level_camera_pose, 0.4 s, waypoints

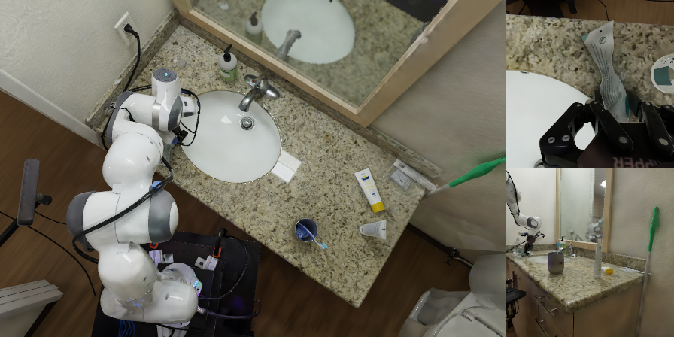R -309 1221 352, -17 94 -30, -86 0 50, 48. Camera 1241, 0 98 19, 100 0 0
R423805338483594470414500550048

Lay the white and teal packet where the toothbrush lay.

R423805338483594470414500550000
